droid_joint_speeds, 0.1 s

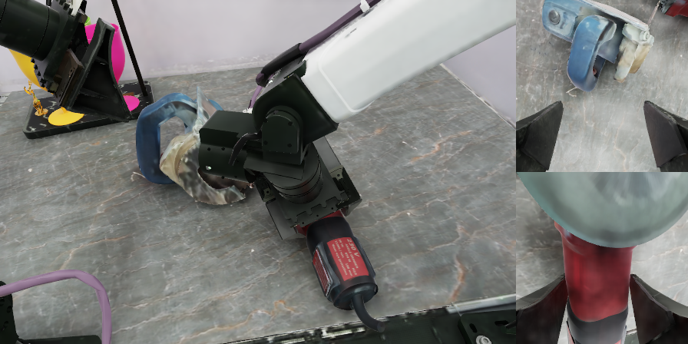R joints 65 106 64 -50 35 50, 182 -70 42, 50 -24 -83, 18 -91 37, 62. L joints -5 70 63 -51 37 44, 277 202 210, 38 -64 -67, -86 -51 0, 87. Camera -144 24 441, 73 -2 -68, -6 -100 -4

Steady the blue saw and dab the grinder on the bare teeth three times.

[0.01, 0.01, 0.01, 0.05, 0.12, 0.06, 0.76, 0.00, 0.00, 0.00, 0.00, 0.00, 0.00, 0.00]
